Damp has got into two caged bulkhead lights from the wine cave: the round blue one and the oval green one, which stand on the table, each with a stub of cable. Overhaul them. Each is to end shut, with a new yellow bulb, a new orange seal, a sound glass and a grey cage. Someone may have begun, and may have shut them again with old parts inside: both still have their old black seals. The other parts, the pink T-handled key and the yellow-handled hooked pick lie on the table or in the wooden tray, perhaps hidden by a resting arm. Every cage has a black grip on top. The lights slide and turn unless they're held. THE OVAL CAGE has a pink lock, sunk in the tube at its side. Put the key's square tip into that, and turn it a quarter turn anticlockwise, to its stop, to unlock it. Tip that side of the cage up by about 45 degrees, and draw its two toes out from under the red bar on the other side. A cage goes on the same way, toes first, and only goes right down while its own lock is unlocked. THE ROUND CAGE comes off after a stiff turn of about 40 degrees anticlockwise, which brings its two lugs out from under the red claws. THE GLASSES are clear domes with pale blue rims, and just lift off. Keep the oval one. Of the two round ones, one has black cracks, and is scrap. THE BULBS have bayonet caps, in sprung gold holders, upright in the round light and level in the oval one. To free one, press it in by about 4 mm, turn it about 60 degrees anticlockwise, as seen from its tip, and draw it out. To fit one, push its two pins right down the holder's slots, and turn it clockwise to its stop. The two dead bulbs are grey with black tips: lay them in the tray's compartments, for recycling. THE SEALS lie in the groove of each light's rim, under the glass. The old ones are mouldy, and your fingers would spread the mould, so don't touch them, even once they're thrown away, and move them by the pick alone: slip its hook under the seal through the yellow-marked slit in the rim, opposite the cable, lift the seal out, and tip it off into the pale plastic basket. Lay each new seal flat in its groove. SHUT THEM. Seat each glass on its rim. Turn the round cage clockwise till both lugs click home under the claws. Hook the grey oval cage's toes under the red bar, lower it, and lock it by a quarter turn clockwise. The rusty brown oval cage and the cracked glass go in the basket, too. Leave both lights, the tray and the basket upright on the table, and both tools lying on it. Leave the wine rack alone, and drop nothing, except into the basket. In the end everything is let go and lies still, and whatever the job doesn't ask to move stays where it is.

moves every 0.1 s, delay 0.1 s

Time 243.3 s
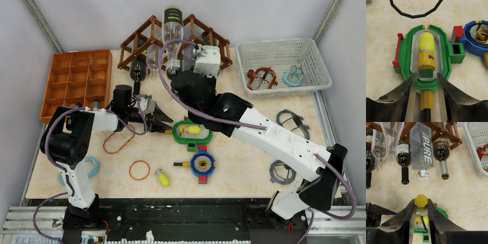C561 R508660372504534594599510493014 L485722368599513492492500400027

hold
hold
hold
hold
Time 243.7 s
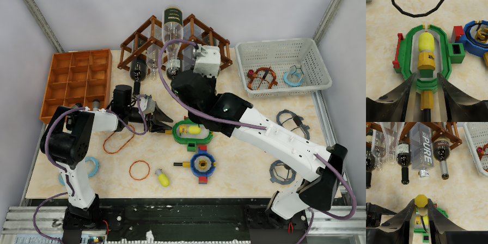C561 R508660372504534594599510493014 L485722368599513492492500400027

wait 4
R513496507498500500490 L502493489
R525492513497499500490 L505486478500499500500
R532489516496498500490 L506481471
R540486519495498500490 L509480465
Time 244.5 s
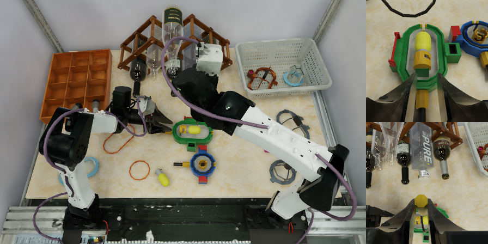C561 R511660374503536593599511492014 L485722365599514492492497400027

R538485518495495499490 L512482465503498499500
R537484518495494499490 L511490461501497500500
R526486513496493499490 L509494471501497500500
R526486513497493499490 L509496474502496499500
